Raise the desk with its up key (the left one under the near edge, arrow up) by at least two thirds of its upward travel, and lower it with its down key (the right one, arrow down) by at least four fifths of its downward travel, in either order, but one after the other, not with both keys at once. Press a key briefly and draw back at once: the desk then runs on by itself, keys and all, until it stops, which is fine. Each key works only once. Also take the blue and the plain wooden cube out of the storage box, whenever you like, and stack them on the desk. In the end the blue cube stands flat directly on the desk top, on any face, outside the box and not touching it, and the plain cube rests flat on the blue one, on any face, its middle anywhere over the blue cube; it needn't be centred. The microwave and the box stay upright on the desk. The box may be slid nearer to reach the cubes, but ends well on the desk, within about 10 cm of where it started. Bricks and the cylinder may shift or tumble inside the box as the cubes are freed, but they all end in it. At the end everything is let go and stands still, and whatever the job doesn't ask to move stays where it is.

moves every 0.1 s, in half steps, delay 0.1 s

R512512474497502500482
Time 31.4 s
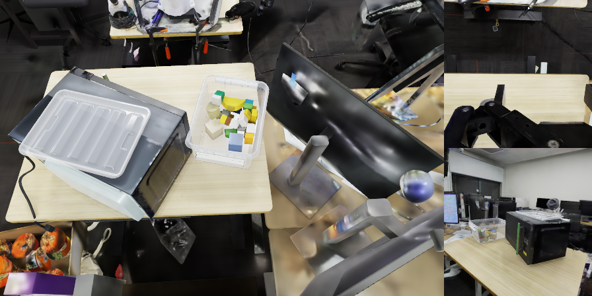C562 R454634502508599515599491508087e438573609

R523524446494504500482
R545542403490506502483
R562558374489508501500
R577566354489510501500
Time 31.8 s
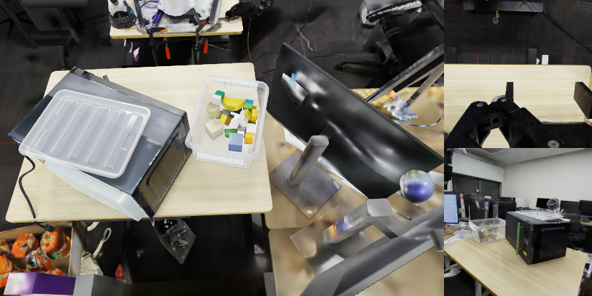C562 R456638494507599510599492508070e439572605

R580568344489510501500
R581562340489510501500
R581558337487510499500
R581556334487512499500
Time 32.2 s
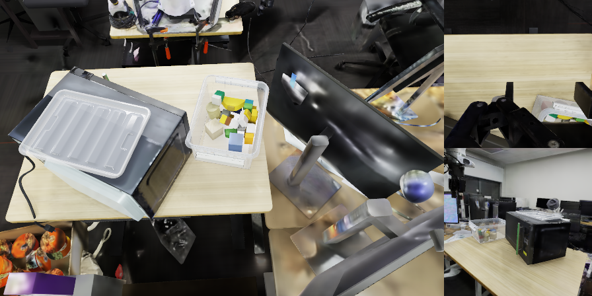C562 R468651470506600501600494504070e442569586

R578554335487512499500
R577556333486510501500
R575556332485510502500
R574558331485510502500
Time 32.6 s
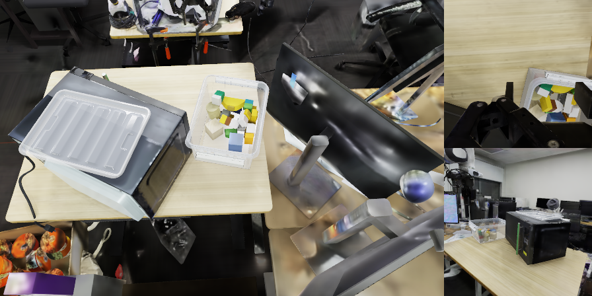C562 R477659450507600495600493500070e445570569

R575558329486510504500
R575560329486510504500
R576560328485510502500
R576566328485510502500
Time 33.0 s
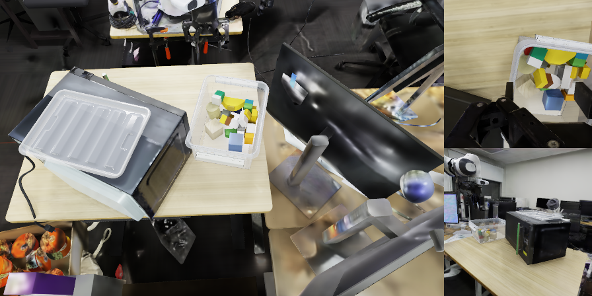C562 R489671425505599486600494496070e450579546

R573568328485510502500
R572574329483512504500
R571578328482512503500
R567582332479512503500
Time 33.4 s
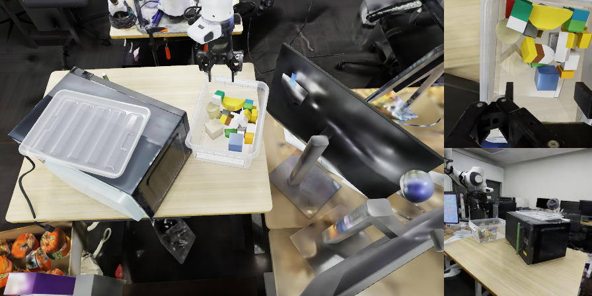C562 R497681407504598480600495493070e455590530

R564584338479512503500
R553574363482510503500
R544560382483508504500
R530532417487506502500
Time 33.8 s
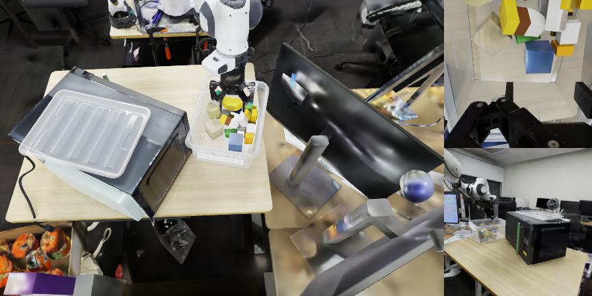C562 R506695388502596473599495489070e462609516

R516506445490506502500
R505488467493504502500
R499480480496504502500
R498480487
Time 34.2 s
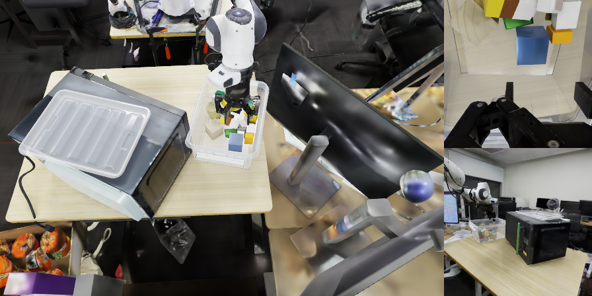C562 R509699381502595469599494488070e465619511

R498486490
R498492493
R501498496
R503504497
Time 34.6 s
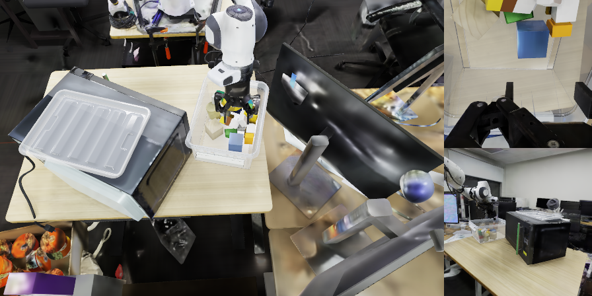C562 R508697380500595468599495487070e465619511

R503504497
hold
hold
hold
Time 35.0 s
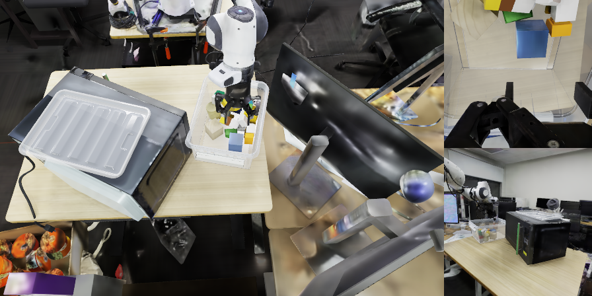C562 R509698379500595468599495486070e465620511

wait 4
R499524489497500500500
R500546476496498499500
R502572473
R505586470494498498500
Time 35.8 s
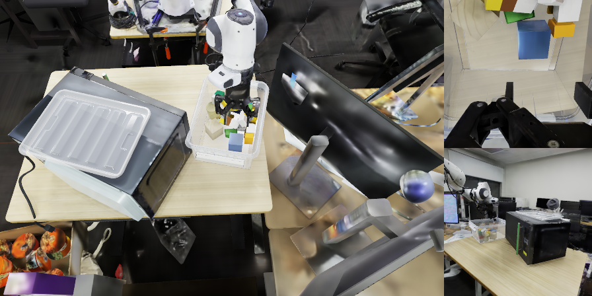C562 R508700379500595468599496486070e465622510

R505592473494498498500
R506592478494498498500
R504586483494498498500
R505582486
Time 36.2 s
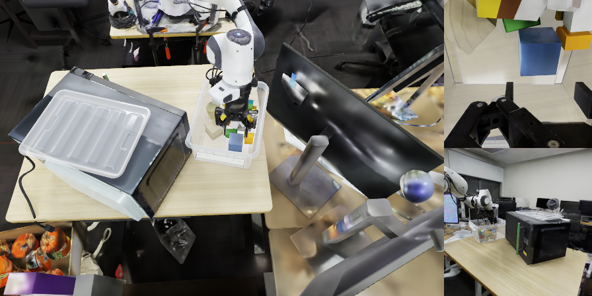C562 R508716377500595468599495487070e466632507

R506568487
R506558487
R506546487
R503540487
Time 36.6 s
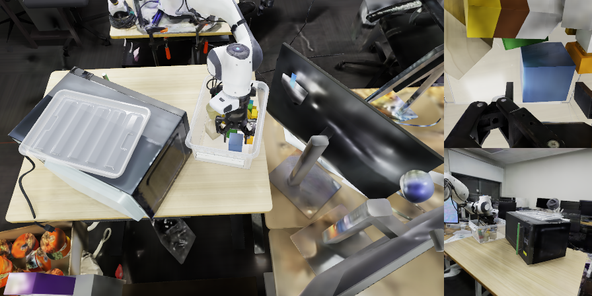C562 R508726377500595468599495487070e467637506

R502524491
R501512496
R501502496
hold
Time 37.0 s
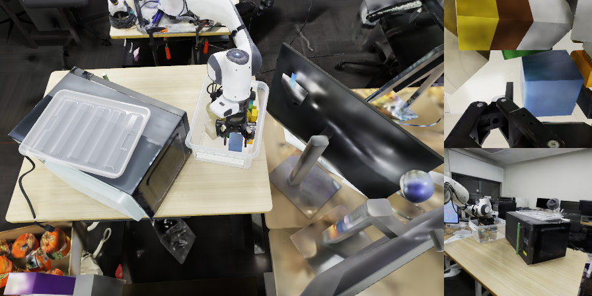C562 R509730377501595467599495487070e467641506

R500500497497502497460
R498500499498502499460
R498500499498500499460
R498500499498500499460
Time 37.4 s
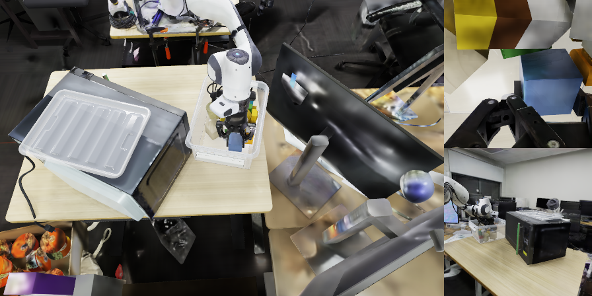C562 R509730376501594467599495487053e467641506

R500500500498500499460
R499500502498500499460
R497500503500500500460
R499502504
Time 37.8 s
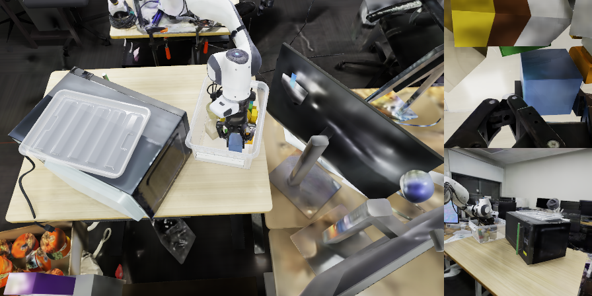C562 R509730376501594466599494487052e467641506

R498502506
R498502506
R498500506
R498502506
R498502506
R498502506
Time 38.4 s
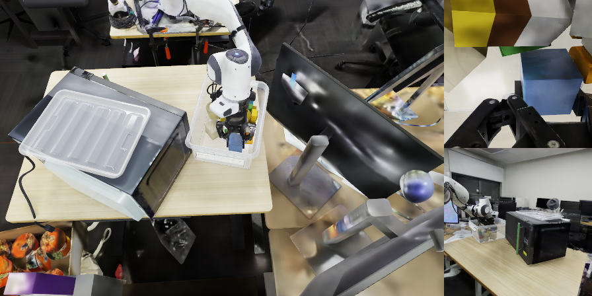C562 R509730376501594466599494487052e467640506

R499500504
R500476503
R499452502
R500414500
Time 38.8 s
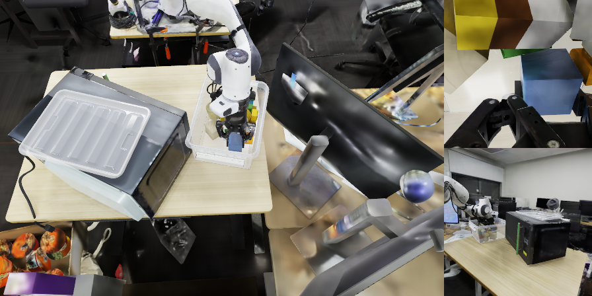C562 R509730376501594466599494487052e467639506

R500382500
R499346502
R499324504
R487320521
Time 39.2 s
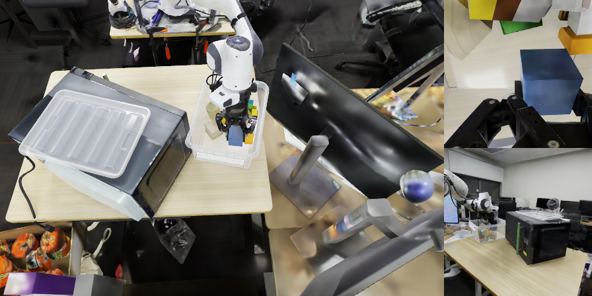C562 R508712376500594465599495486052e466629508

R474324536
R444360570503504497490
R417392601504508498490
R394434628504512498490
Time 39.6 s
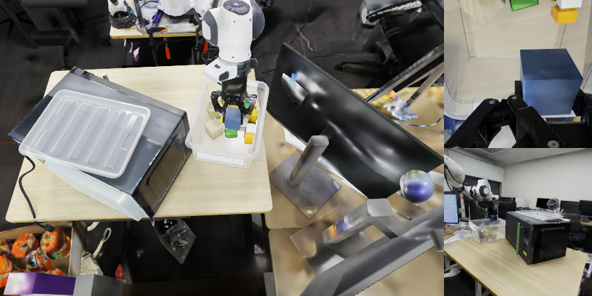C562 R504691379499594465599495484052e463614514

R383462643503514497490
R381478651501514496490
R383486653500514494490
R384484648498514496490
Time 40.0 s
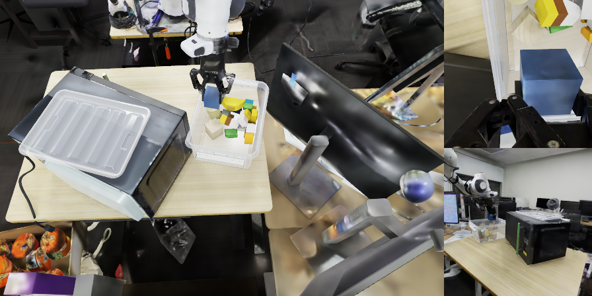C562 R486686397496594467597496477052e456592528

R385480644497514495490
R389482637495514496490
R390486629495516496490
R404522610494516498490
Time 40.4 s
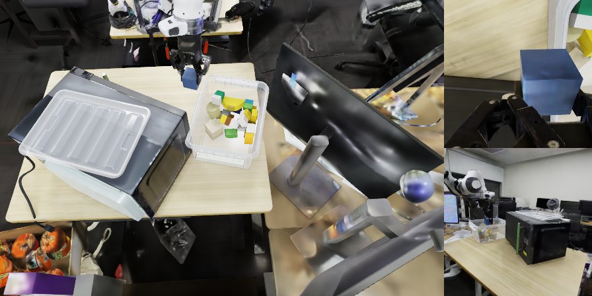C562 R465689422494595469595496468052e449579545

R417556592493518499490
R448598553493518499490
R476626519494516498490
R495632488494514498490
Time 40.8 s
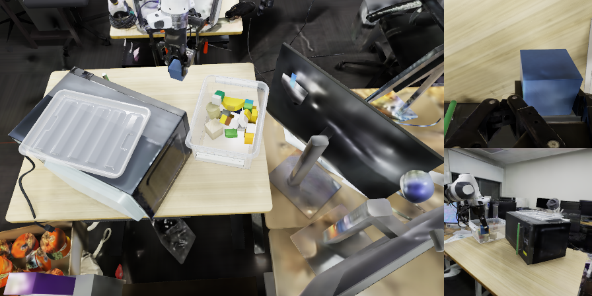C562 R454702439491595470591496459052e446576550

R503632463493512499490
R505614449493508499490
R506596444494504500490
R506554441493500502490
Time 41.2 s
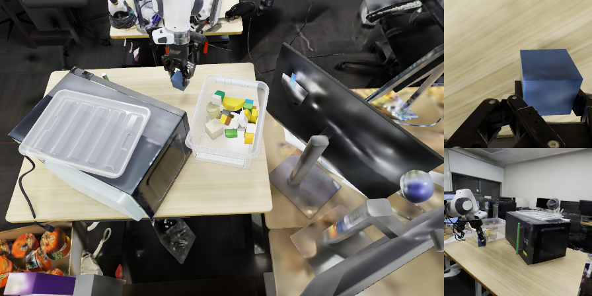C562 R453723442490595471588495453052e448581541

R506518436492498503490
R506494436492498503490
R506484439492498503490
R503484442493498502490
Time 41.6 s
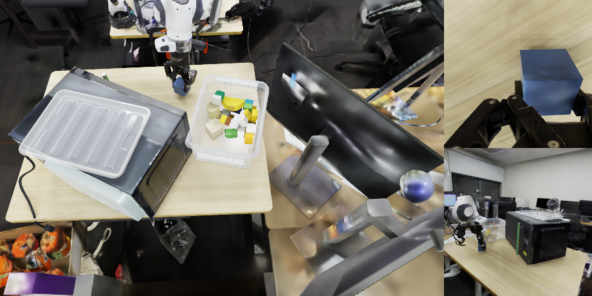C562 R454727441490595471588495453052e450584536

R503486444493500502490
R501490450493500502490
R500494460
R502498473
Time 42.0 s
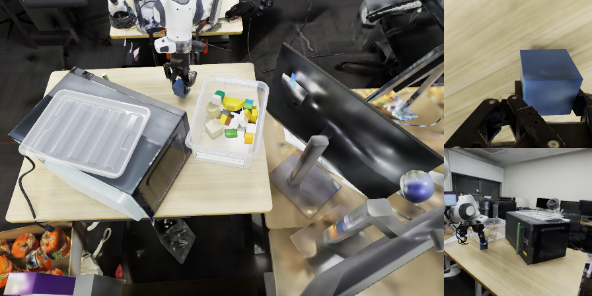C562 R454725437490594468588494454052e451585535

R503498484
R502498494
hold
R499496504
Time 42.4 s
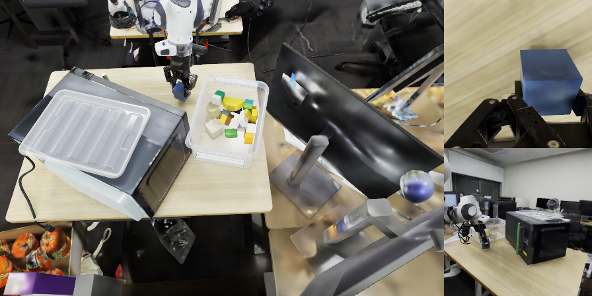C562 R454725434489594467589494454052e451586533

R499496504
R499496504
R500496506
R500496506
R500496506
R500496506
R499496504
R500508506
R500522506
R502534507
R503544505
R503540500
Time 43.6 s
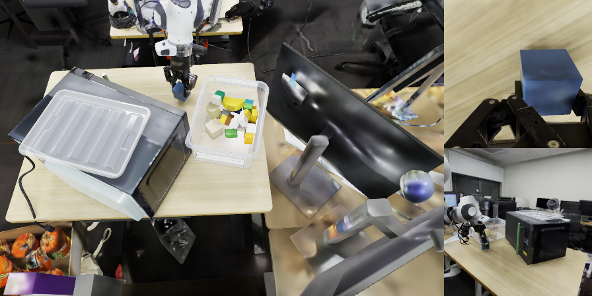C562 R454727435489594468588495453052e452587533

R503532497
R501522496498498499518
R501514493498498499518
R502510491498498499518
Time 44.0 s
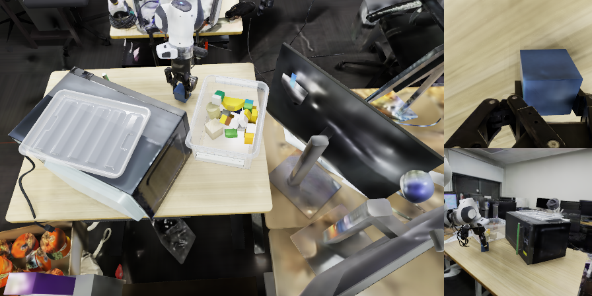C562 R454730435489594468588495453054e453588531

R502510491498498499514
R501510493
R500510494
R498508493
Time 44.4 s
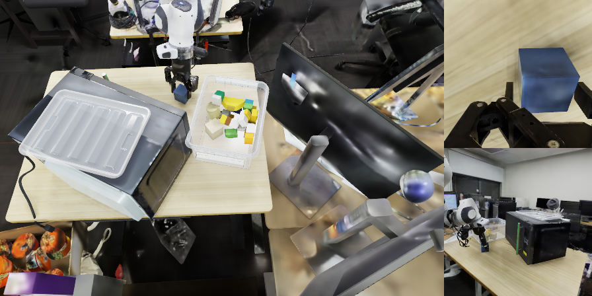C562 R454730435489594468589494454070e453588531

R498504493
R498502493
R498500496
hold
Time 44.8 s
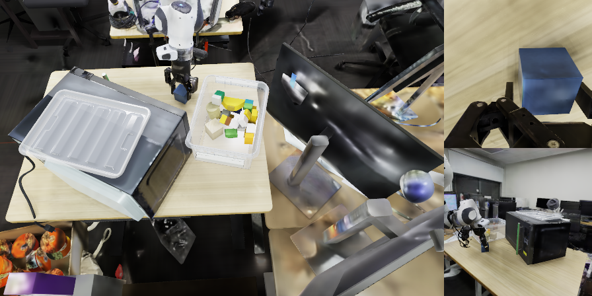C562 R454731434489594468588494454070e453589530

hold
hold
R503468503
R502436501
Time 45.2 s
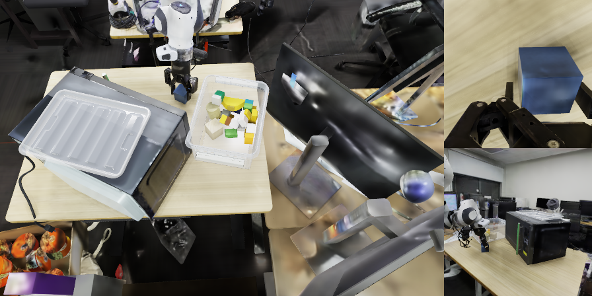C562 R454731434489594468589494454070e453589530

R503388500503508500500
R505346504506516500500
R510314504511526496500
R519302506512532495500
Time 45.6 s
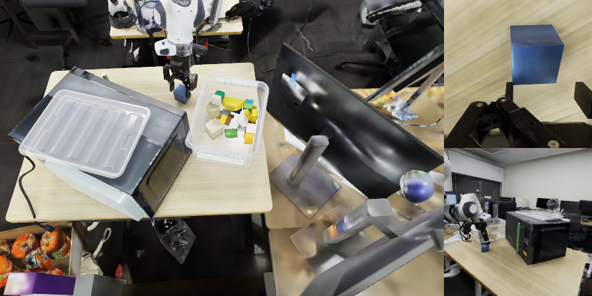C562 R455716430488594469586495449070e450584537

R542320486515538492500
R560346462516544490500
R587400430516546490500
R608444403515546492500
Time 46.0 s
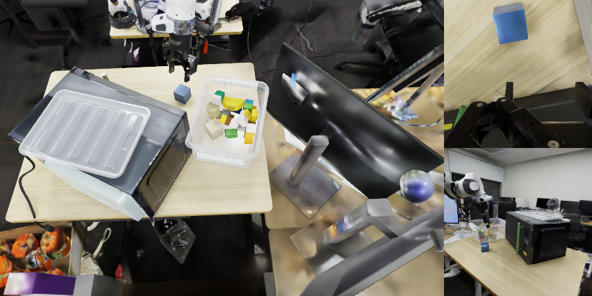C562 R459692426486596476577496436070e449579545

R622494381517544493500
R626530365517542493500
R620562363517542493500
R613578368515542495500
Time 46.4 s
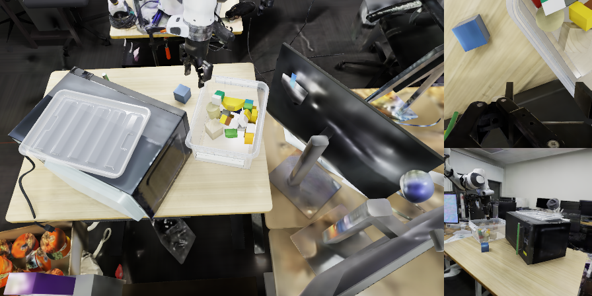C562 R475686412486598485563497422070e456588533

R593580393514538496500
R576572415511532496500
R555546447507522498500
R539518470504514498500
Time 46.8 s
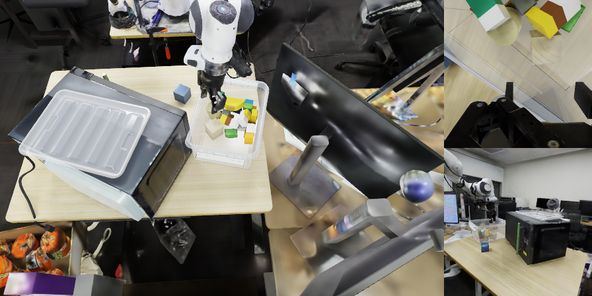C562 R486700396485599494548502413070e463610515

R528496490503508497500
R521484500503506497500
R518482507503506497500
R516486509503506497500
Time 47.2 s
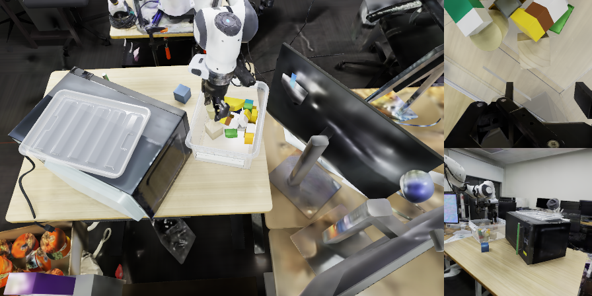C562 R488700393486599495547502412070e464618512

R513492509
R510498506
R506502505
R503502503
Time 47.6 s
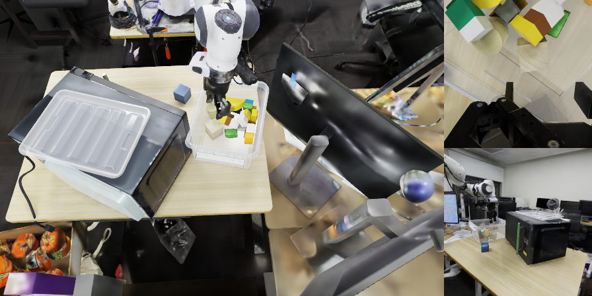C562 R490699394487599496545502411070e464618512

hold
hold
hold
hold
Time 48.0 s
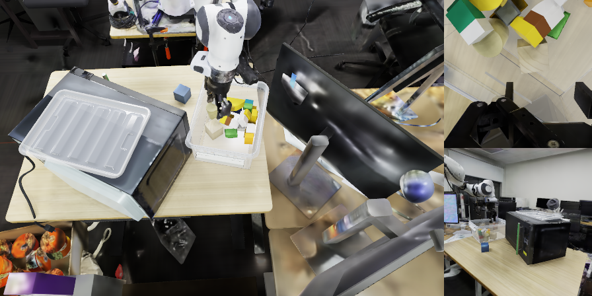C562 R490699394486599496545502411070e465618512

hold
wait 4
R497528497503506500500
R494558495504510501500
R492584493504510501500
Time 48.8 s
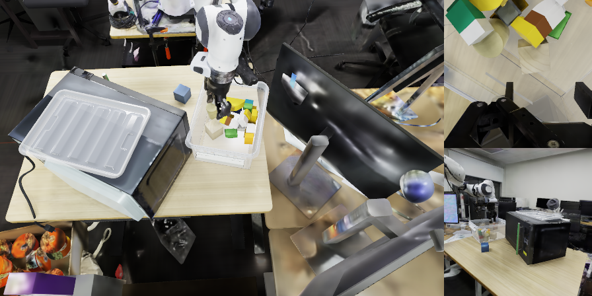C562 R490701395486599497544503410070e465619511

R495600490502506501500
R498602487
R500600484
R501586487
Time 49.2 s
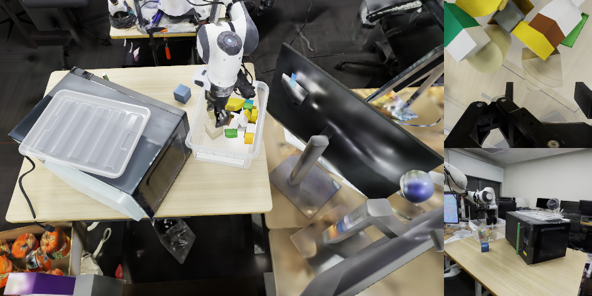C562 R489718396485599500541506409070e466626509

R501574487
R501558487
R501548487
R501528490
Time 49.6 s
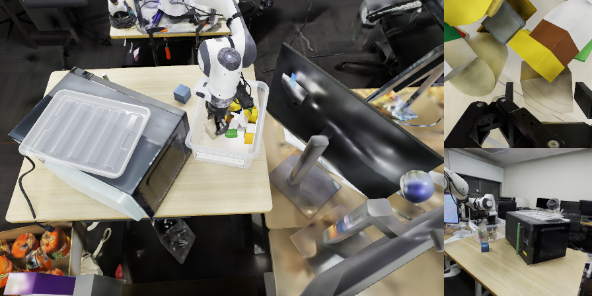C562 R489728396485599500541506409070e466631508

R500514494
R501502493
R500498494
R498496496497502497460
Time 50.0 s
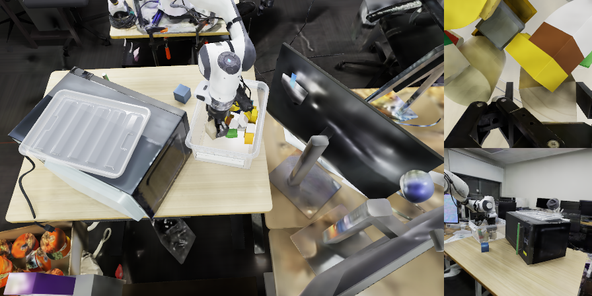C562 R489731395485599499541506409070e466632507

R498496496498502499460
R498498496498500499460
R500498497498500499460
R500498497498500499460
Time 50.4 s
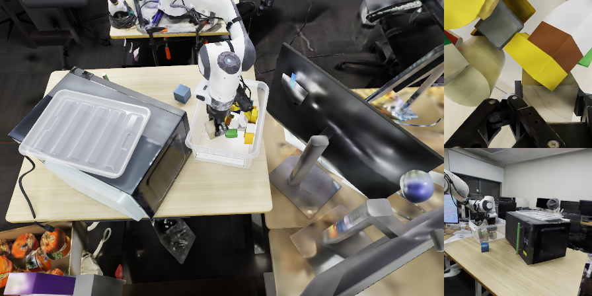C562 R489731395485599499541505409052e466632507

R500498497498500499460
R498498499498500499460
hold
hold
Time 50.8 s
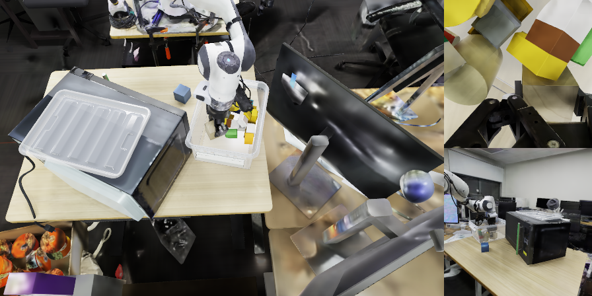C562 R488731394485599498541504409052e466632507

R500500506
R500498506
R502498504
R500498506
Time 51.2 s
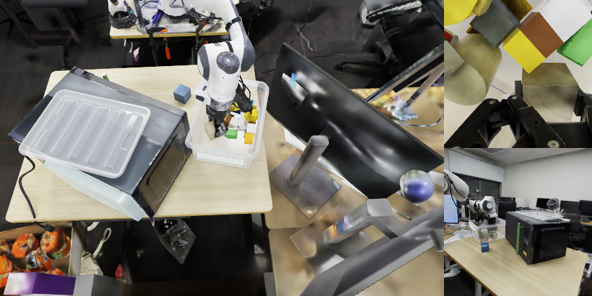C562 R488731394485599498541504409052e466632507

R500498506
R500498506
R502472504
R500450503
R502416501
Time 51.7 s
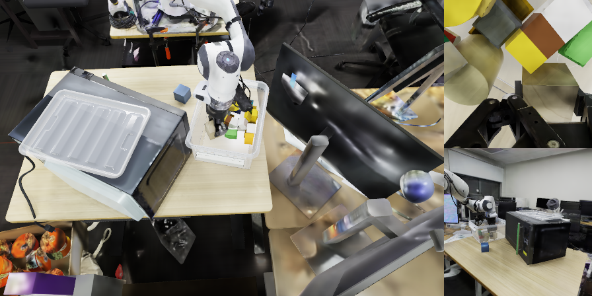C562 R489730394486599498541504409052e466631507

R499392504
R498362509
R498342509
R495334512
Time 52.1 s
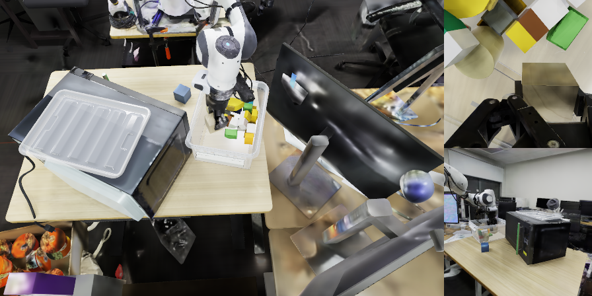C562 R489714394487599497540503408052e465624509

R492334512
R482364521503482503490
R471396530503468503490
R451438550502444504490
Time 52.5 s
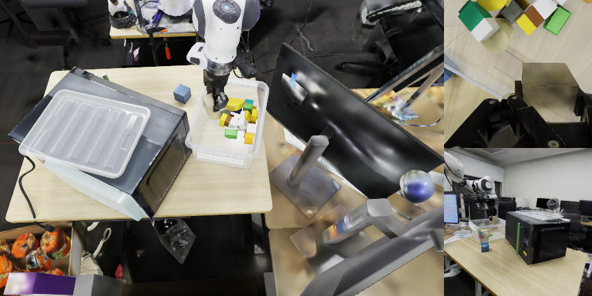C562 R489690396487599497542503409052e464613514

R434468572503426505490
R421486590500414506490
R415492606500408506490
R413492615499406504490
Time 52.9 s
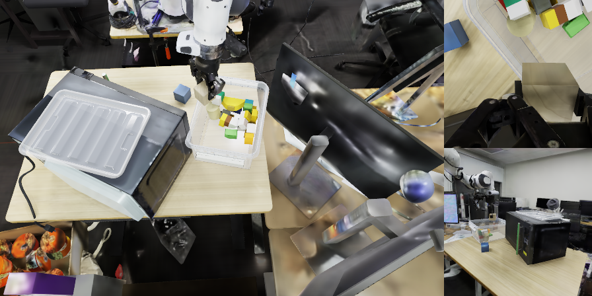C562 R481685403489599493571503429052e459598523

R412490619499404504490
R411490617499404504490
R413488612496404505490
R416490602496404505490
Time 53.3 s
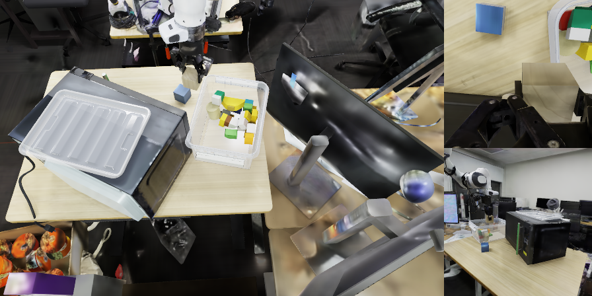C562 R469685420494599490596503471052e451583538

R421492596496404502490
R436510579497406500490
R447524560496406499490
R465554534496408499490
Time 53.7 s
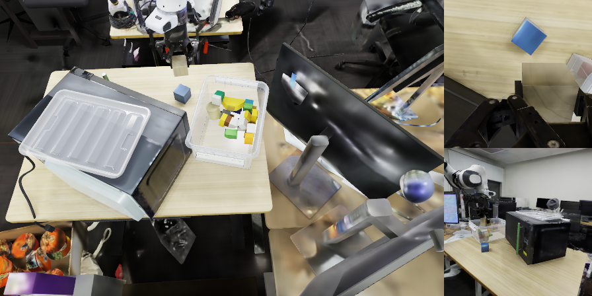C562 R457688436500599488597504526052e445575551

R481576513496408499490
R491592495497408500490
R497604482497410500490
R498600469498438499490
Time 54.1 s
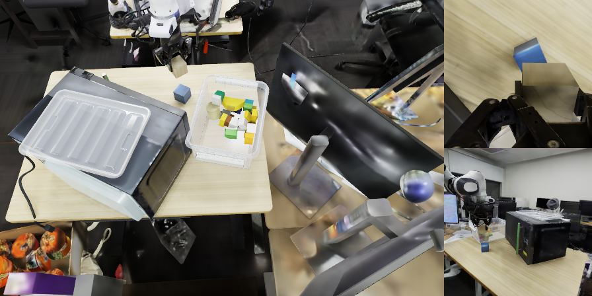C562 R455698442505599488578504563052e444575551

R499594462498464499490
R499562459497484497490
R500532460497492497490
R500508460497494497490
